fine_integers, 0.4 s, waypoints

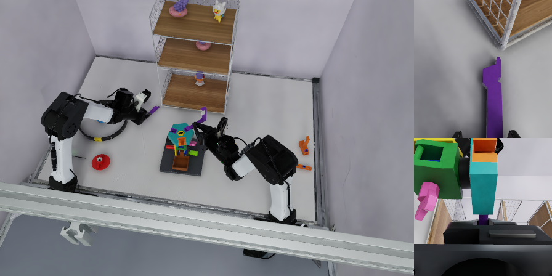R 312 -38 167, 66 75 1, -1 0 100, 12. L 444 216 22, 60 -36 -71, -52 -86 0, 33. Camera -390 -180 1202, 53 7 -84, 15 -99 1
31218,-3823,16668,6677,17917,18008,1198,44428,21630,2160,26313,-7358,10820,3340

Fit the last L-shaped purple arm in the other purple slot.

31197,-3822,16670,6671,17927,18007,0,45266,20505,1853,26149,-7439,10955,3436
